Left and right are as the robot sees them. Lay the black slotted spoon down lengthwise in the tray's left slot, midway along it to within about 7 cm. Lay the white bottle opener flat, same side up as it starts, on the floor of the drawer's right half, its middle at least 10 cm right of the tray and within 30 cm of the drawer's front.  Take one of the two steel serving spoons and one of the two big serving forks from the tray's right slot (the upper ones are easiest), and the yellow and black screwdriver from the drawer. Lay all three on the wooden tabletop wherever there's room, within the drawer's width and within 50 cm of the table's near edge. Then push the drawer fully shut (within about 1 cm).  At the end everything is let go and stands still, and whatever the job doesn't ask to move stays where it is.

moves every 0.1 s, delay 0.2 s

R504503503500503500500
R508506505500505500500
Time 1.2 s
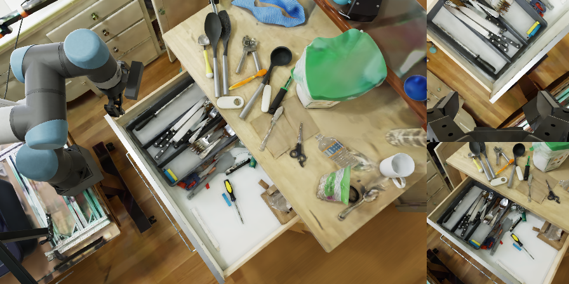C578 R434723329501600499484499401085

R516513511500511500500
R521517515500514500500
R530525523500521501500
R535529526500524501500
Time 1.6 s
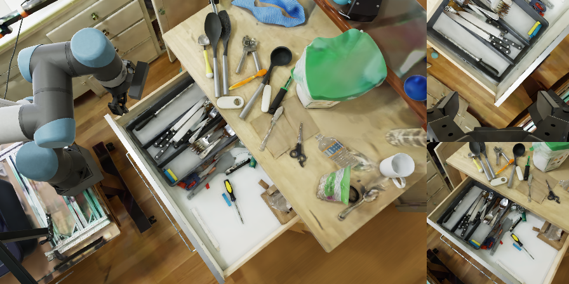C578 R438726331501600499476500403085

R542534531500528501500
R544535532500530500500
R543535532501530500500
R540533530501528500500
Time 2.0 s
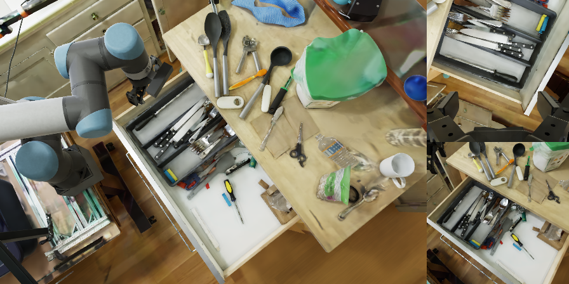C578 R452736341500600499447499415085

R533528525501522501500
R528523521500519501500
R519516514500513501500
R513512510500509500500
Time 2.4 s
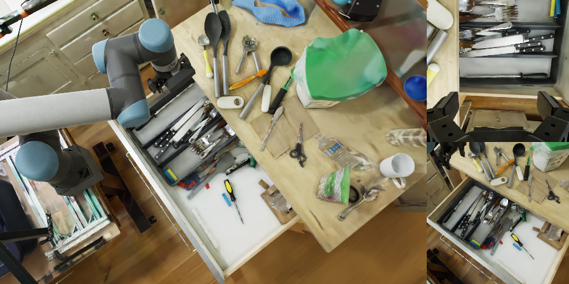C578 R466747351500600500422500437085

R505506505500504500500
R501503503
hold
hold
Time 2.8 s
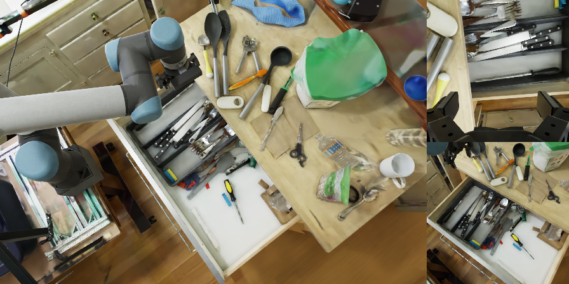C578 R471751354500600500416500446085

hold
R504504504500501501500
R508507508500503501500
R518513517500507500490
R523516523500510500490
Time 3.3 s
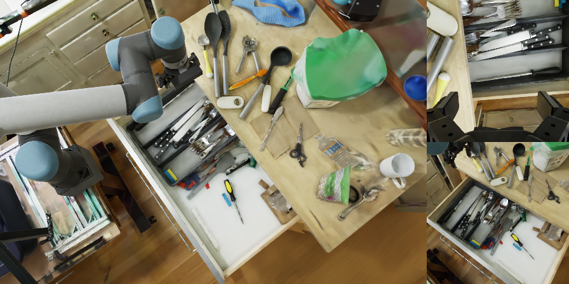C578 R471751355500600500415500447085

R534522533500514500479
R539526538500516500488
R544530543500517500478
R545530543500518500488
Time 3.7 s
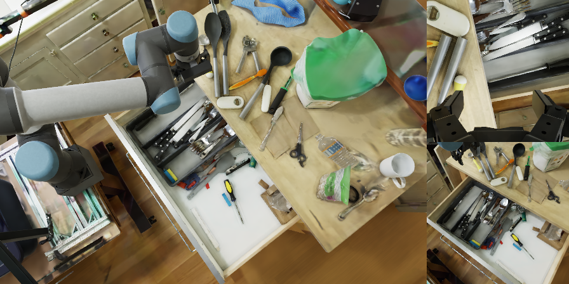C578 R481758364500600500409500459069

R545530543500518500478
R544529542500518500488
R537525536500515500482
R531521530500512500492
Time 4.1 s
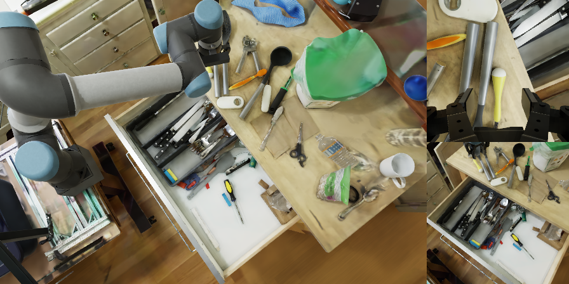C578 R497768380500600500402500480047

R521515520500508501491
R515511515500506501500
R506506507500503501500
R502503503
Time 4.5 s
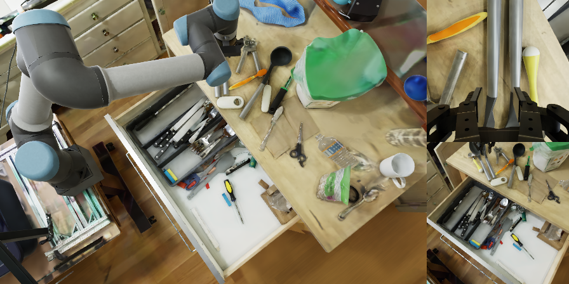C578 R508775390500600500400500494033

hold
hold
R500507501
R500514502
R500527504
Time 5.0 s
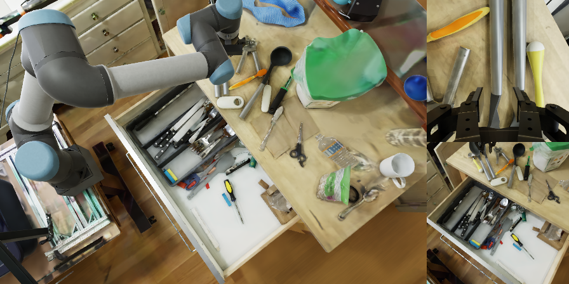C578 R509776391499600500400499496032

R500535505
R500540506
R499539505
R499531503
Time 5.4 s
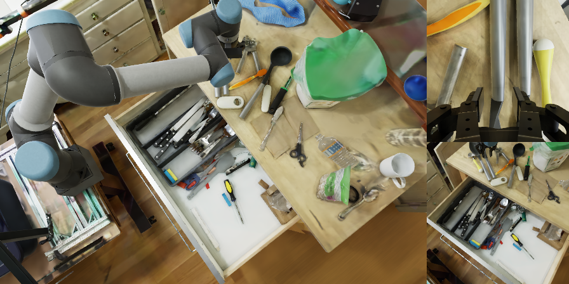C578 R510785393499600500400499496032

R498524501
R499512500
R498505500
R499499500499500500468
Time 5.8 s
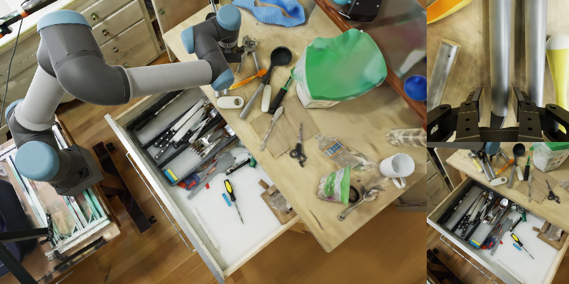C578 R510795394499600500400499496032

R499497500500500500468
R499495500500500499468
R499494500500500500483
R502493499500502500482
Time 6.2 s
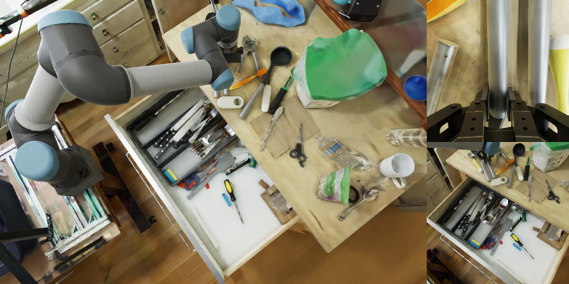C578 R510796394499600500400499496017

R505492500500504500482
R508492500500505499490
R509491500500505499490
R509492499500505499490
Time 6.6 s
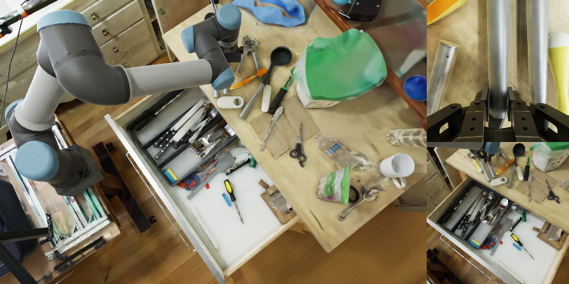C578 R510794394499600500400499499017

R508493499500506500490
R506496499500504500490
R503498499
hold
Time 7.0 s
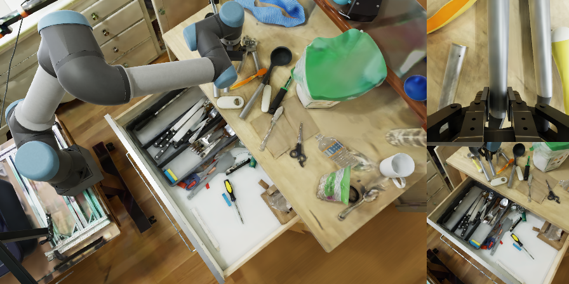C578 R512792394500600500400500504017

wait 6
R501493500
R502486500
R500471498500502500490
R498460496500503500490
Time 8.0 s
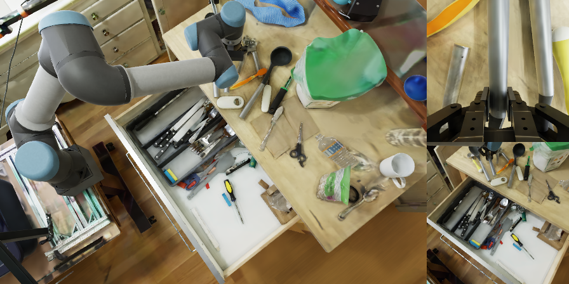C578 R513790394499600500400499506017

R489459490499506499490
R481466485499508499490
R464479474498512500490
R454488468497514500490
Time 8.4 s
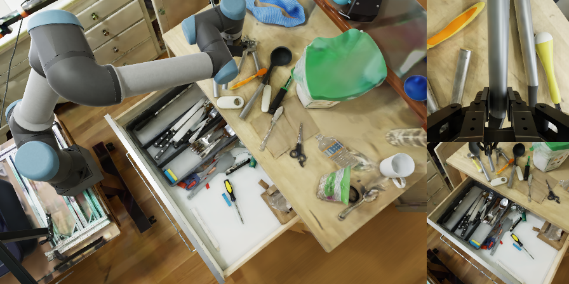C578 R511779392499600499401499511017

R444495462496515500490
R442496461496516500490
R439497460497516501490
R439497460497517501490
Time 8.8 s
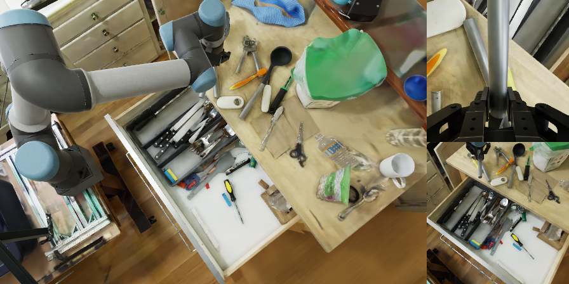C578 R494776380498600495404499528017

R440498460497516501490
R440498460497517501490
R440498460497516501490
R440498460497517501490
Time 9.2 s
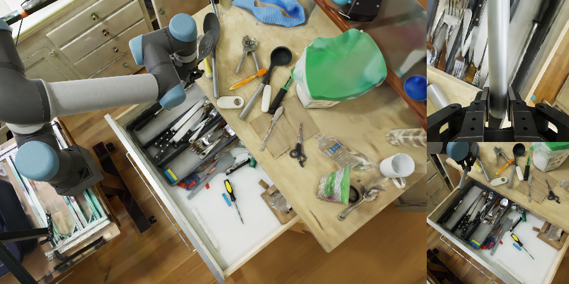C578 R471775366495600492412499548017

R441500461496516502490
R442503462496516503490
R452514468496513503490
R461523474496512503490
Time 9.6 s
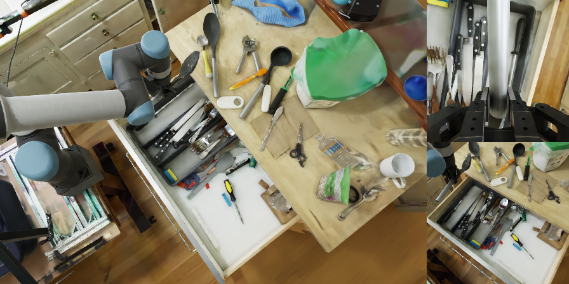C578 R450776351490599489424500565017

R477537484496508504490
R485544490495506505490
R496551497495503505490
R499553499495502505490
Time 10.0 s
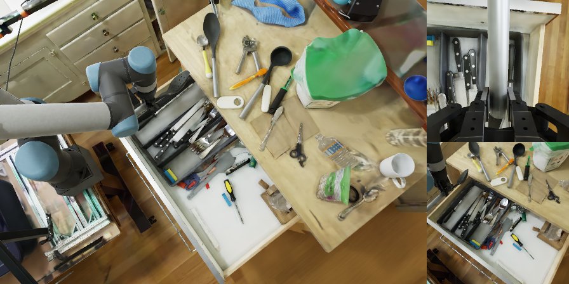C578 R437785343484598486434500575017

R506552505498501503490
R509550508500501501490
R516544514503501496490
R519541517505500494490
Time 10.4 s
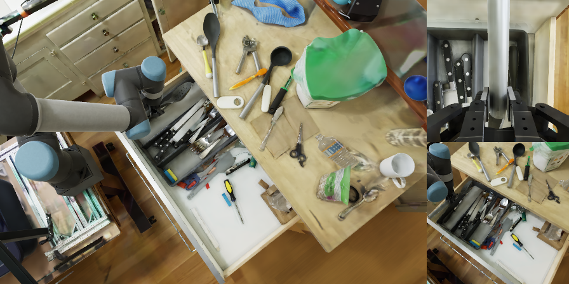C578 R437804343478596482436500577017

R519540517508500490490
R515542514509499489490
R509541509510500489490
R505540506509500490490
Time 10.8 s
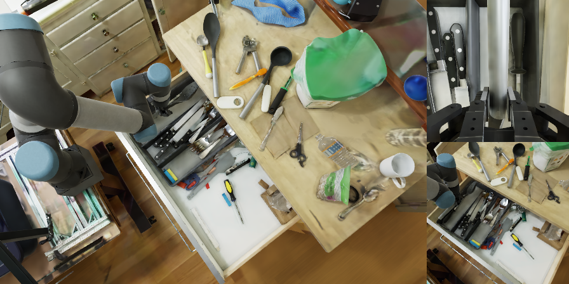C578 R444819348487599489436500577017

R501535502507500493490
R500531501504499495490
R499523500
R498519500
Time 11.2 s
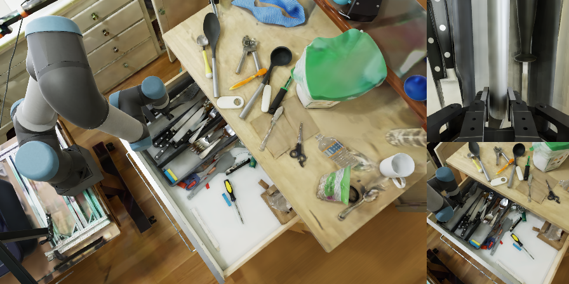C578 R446833351499600499436500577017

R499510500
R499505500
R500501501500500500514
R500500500500500500514
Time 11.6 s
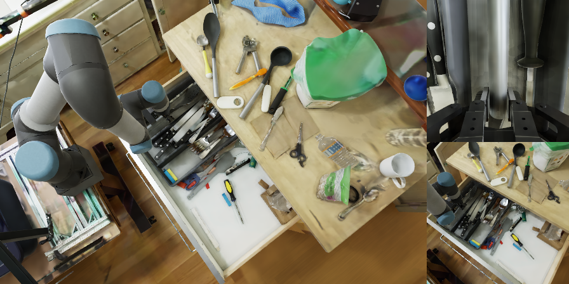C578 R446839350500600500436500577017

R500500500500500500514
R500500500500500500508
hold
hold
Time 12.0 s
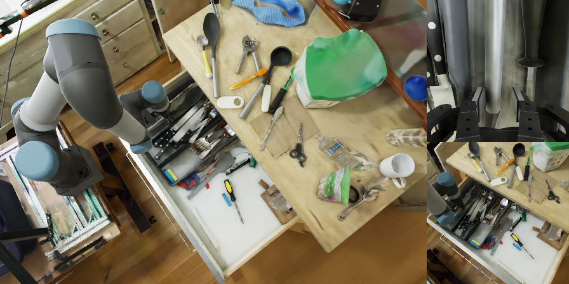C578 R446839350500600500436500577031

hold
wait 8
R499494500
R500488500
R502474500
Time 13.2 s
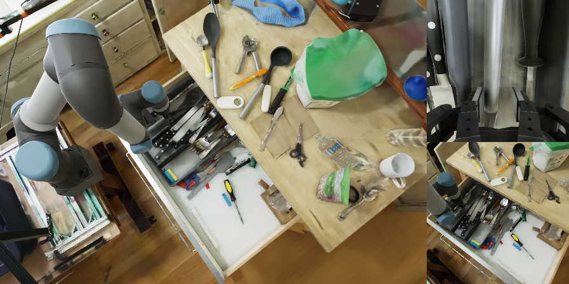C578 R446839350500600500436500577031

R504464499
R512457494500497499500
R520457490501496499500
R535464483502493498489
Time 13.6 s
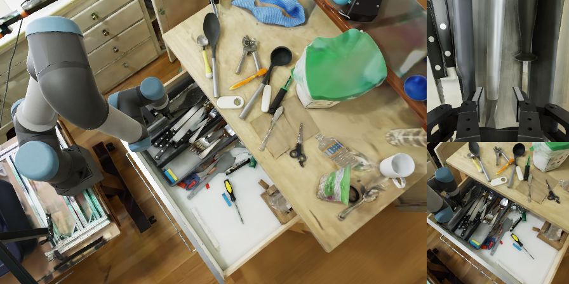C578 R447830350500600500436500577031

R544469480502492498489
R545478480502491497485
R539482482502493498495
R528488487502495498493
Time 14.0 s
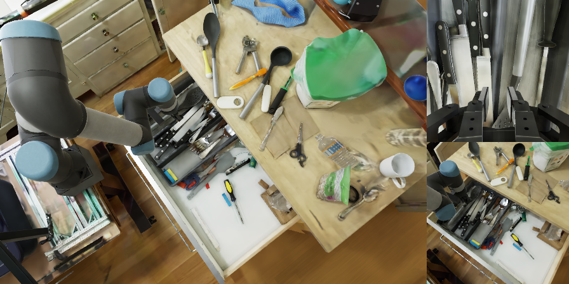C578 R459818345501600502429500571021

R521490490501496499500
R510494496
R506496498
R502498500
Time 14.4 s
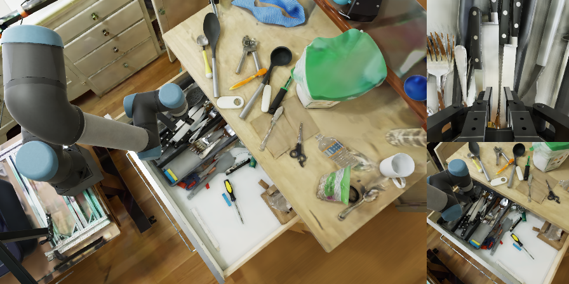C578 R468814340502600504425499566013

R502498499
R502498499
R501498499
hold
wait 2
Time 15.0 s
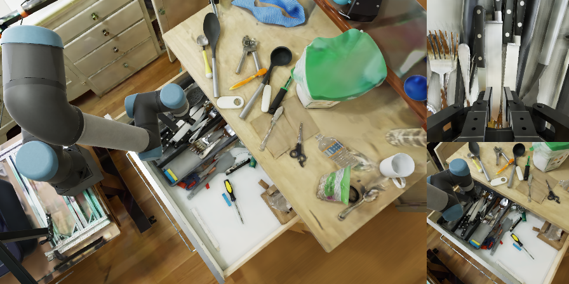C578 R469813340503600504424500565013

hold
R507501498
R515503495
R530507490
R540510486500501500500
R550516482
R553521480
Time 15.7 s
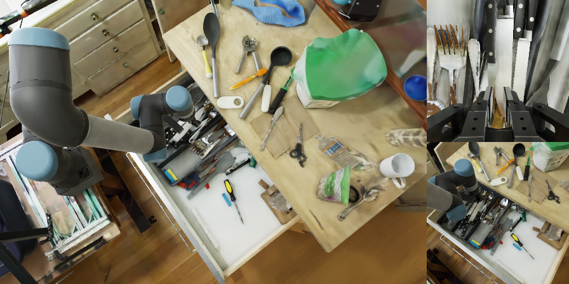C578 R476814338503600504425500566013

R543532483
R531539487
R515536492
R509527494
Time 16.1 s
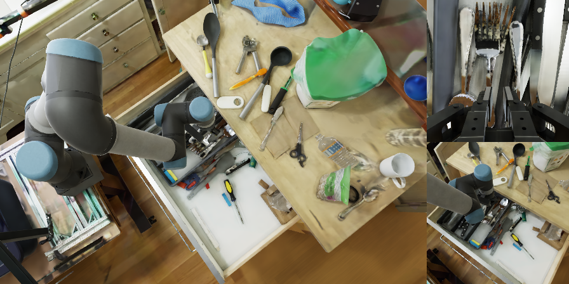C578 R493822331504600504425500566013

R503514498
R501507499
R500502500
R499503500
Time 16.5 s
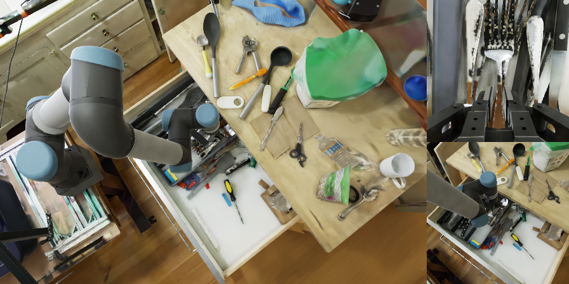C578 R496830329504600504425500566013

R499502500
R499502500
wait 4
R500507501
R500513502
R500518502500501500500
R500519502
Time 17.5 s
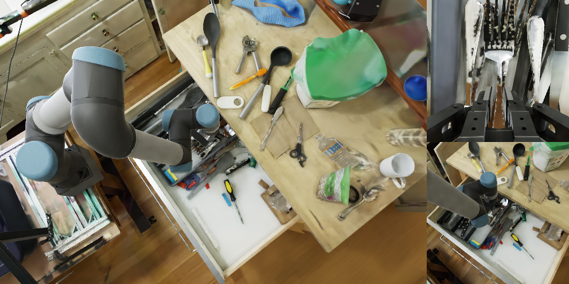C578 R496832329503600504425500566013

R500516502
R500512502
R500506502
R501503501
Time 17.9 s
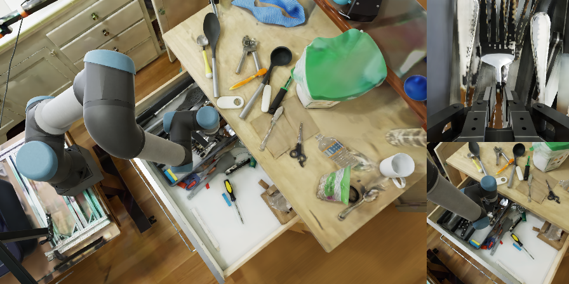C578 R496838330503600504426500567013

hold
hold
R500500501500500500486
R500500501500500500486
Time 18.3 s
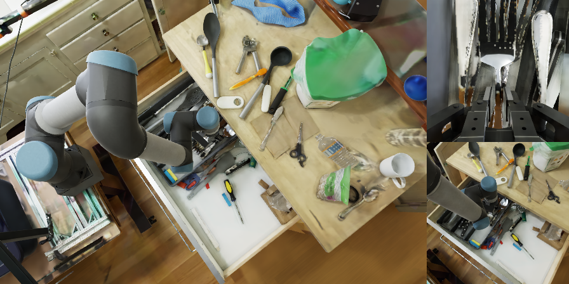C578 R496839330503600504426500567013

R500500501500500500487
R500500500500500500492
R500500500500500500492
R500500500500500500492
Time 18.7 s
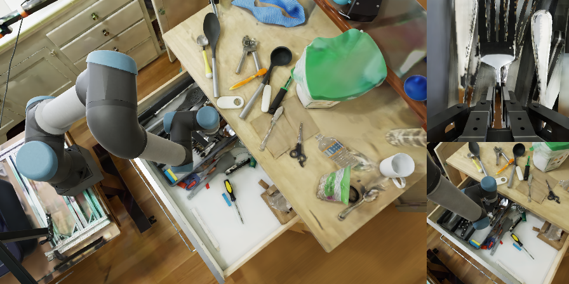C578 R496839330503600504426500567008

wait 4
R501499499500503500492
R502499498500505500492
R503499497500506500492
R504499497500506500492
R503498497500504500492
R502496498
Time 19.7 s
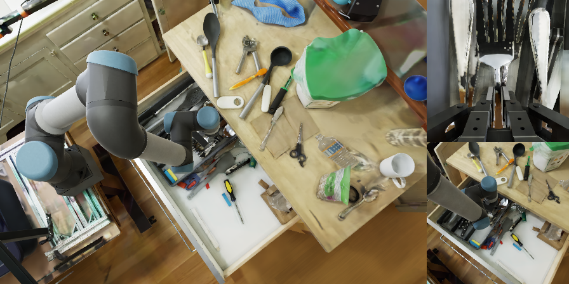C578 R497839330503600504429499571008

R501492498
R501488499
R501485499
R501485499
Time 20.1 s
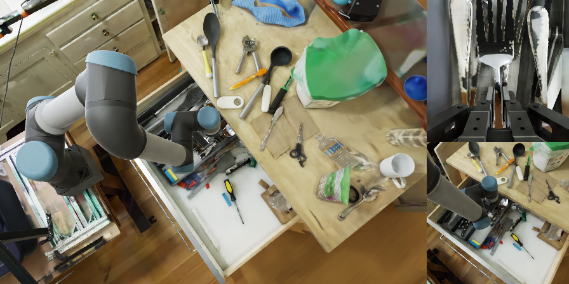C578 R497838329503600504431499572008

R501489498
R501494499
R500497499
R500497499
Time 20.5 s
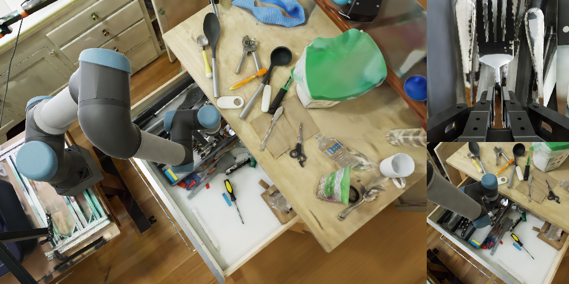C578 R497835329503600504431499572008

R500497499
R501497499
R501498499
hold
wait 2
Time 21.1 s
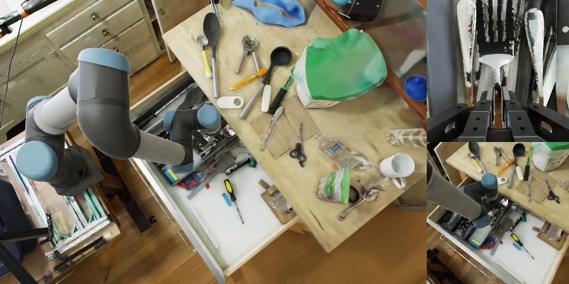C578 R497834329503600504431499573008

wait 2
R495496496
R490493493
R479485485
R473480480
R466470475
R465465475500499499492
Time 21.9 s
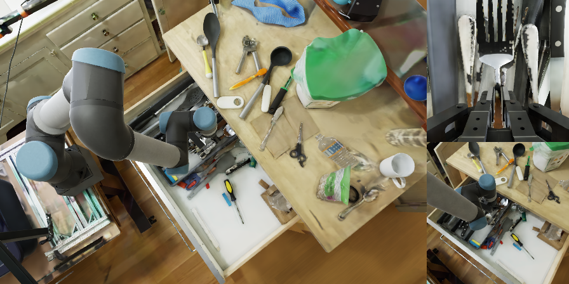C578 R492831326503600504431499573008

R471453479500497499492
R479446485500496499492
R491436493500494500492
R496432498501493500492
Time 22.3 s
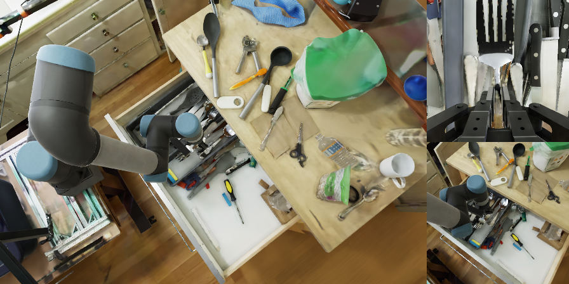C578 R481816317504600503430500571008

R504434509501491500492
R507439516500491500492
R514453531500490500492
R518463540500489499492
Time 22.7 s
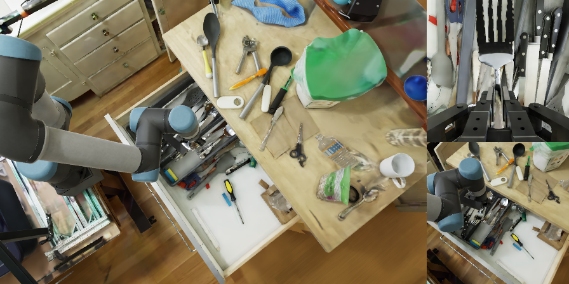C578 R479793317503600504423500564008

R524479554501488499492
R526489561500487500492
R528497567500487501492
R528499568500487500492
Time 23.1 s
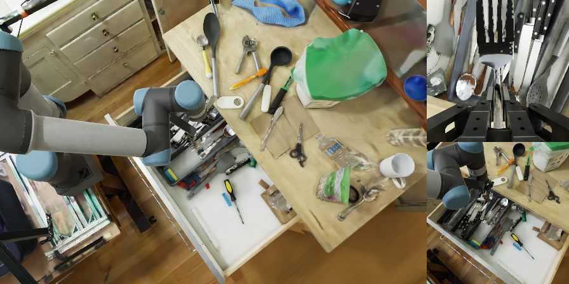C578 R486780332503600505415500553008

R528499567500487500492
R528500567500487500492
R528500567500487501492
R527501568500487500492
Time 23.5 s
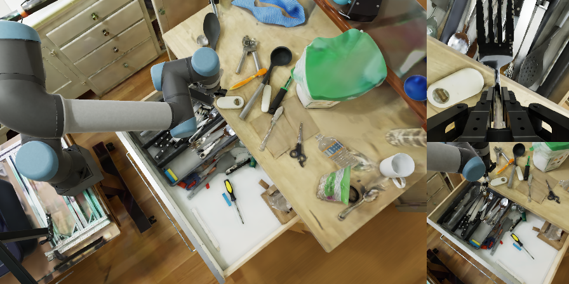C578 R497779356503600505408500539008

R527500567500487500492
R527501567500487500492
R524504559500488501492
R520508552500490501492
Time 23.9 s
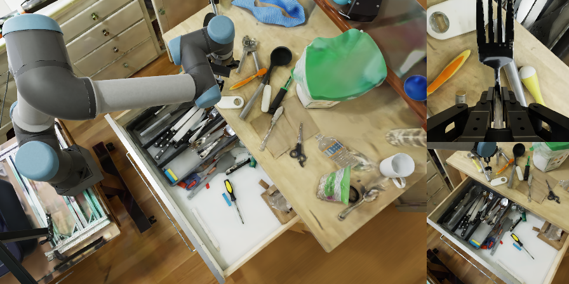C578 R507778380502600505403501523007

R512518535500493501492
R508526524500496500492
R502535510
R501538506
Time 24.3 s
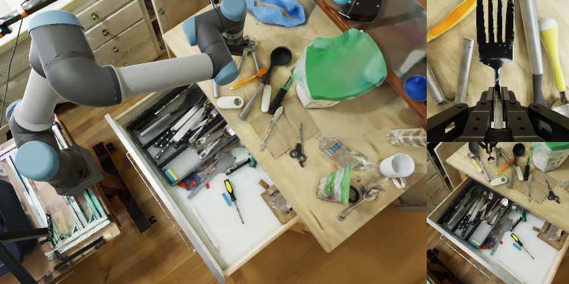C578 R514780396501600505401500512007

R499533502
R499526502
R498515502
R498509502
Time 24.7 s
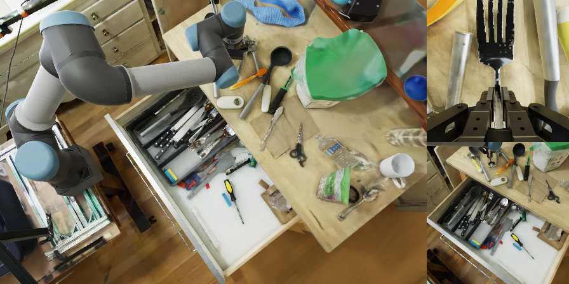C578 R515791397501600505401501511007

R498505502500499501518
R498505502500499501518
R498505502500500501518
R499504501500500500510
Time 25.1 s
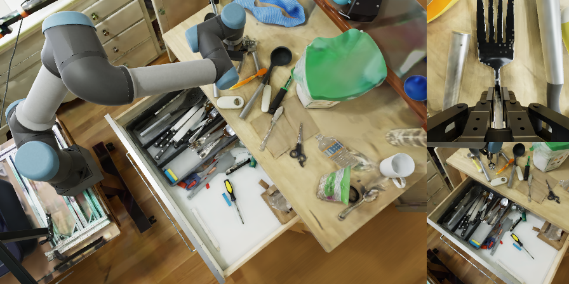C578 R515793398501600505401501511012

R499503501
R499502501
hold
hold
